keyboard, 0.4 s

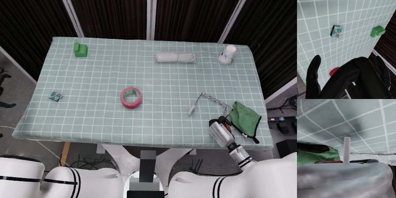R 356 810 288, 40 61 68, -86 0 51, 12, tips -13 99 112, -25 113 141, -26 81 88, -40 81 72, -64 78 78. L -546 671 360, 43 74 51, -9 -53 84, 102, tips 34 72 136, 45 161 138, 40 80 82, 53 81 64, 67 81 50. Camera 865, 2 90 44, 100 -2 0

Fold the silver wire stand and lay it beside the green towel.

R> f9 x12
